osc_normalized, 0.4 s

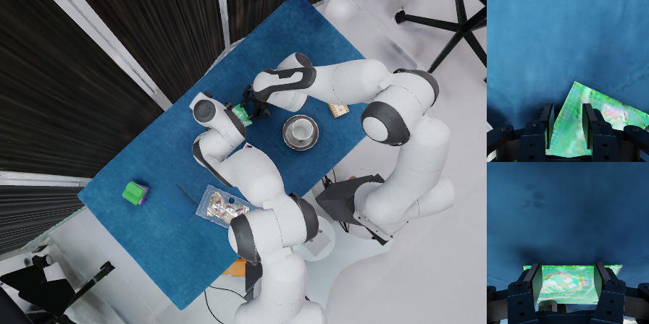R 560 -132 20, 13 60 -79, -98 20 0, 45. L 597 -43 25, 3 -18 -98, 15 -97 18, 25. Camera 312 105 1496, 8 -6 -99, -67 -74 0

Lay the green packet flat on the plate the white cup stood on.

[0.004, 0.003, 0.000, 0.000, 0.000, 0.000, -0.06, 0.011, -0.003, 0.034, -0.165, 0.166, 0.004, 0.41]
